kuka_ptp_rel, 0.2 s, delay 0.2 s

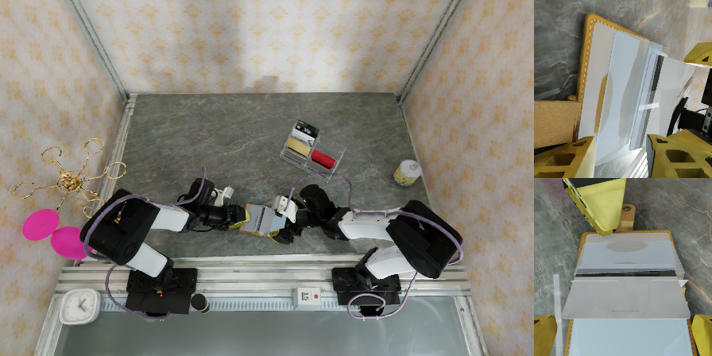R joints 44 80 20 17 -25 -20, 177 -32 41, 18 77 -61, 97 -24 -1, 84. L joints -25 86 18 20 45 -50, 183 63 29, 7 -84 -54, 5 -54 84, 27. Camera -189 15 960, 49 -2 -87, -1 -100 2

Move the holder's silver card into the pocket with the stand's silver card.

R: PTP_REL {A1 -1.03, A2 -2.34, A3 -0.64, A4 -2.07, A5 -0.73, A6 -0.79}
R: GRIP(80.1)
L: GRIP(27.9)
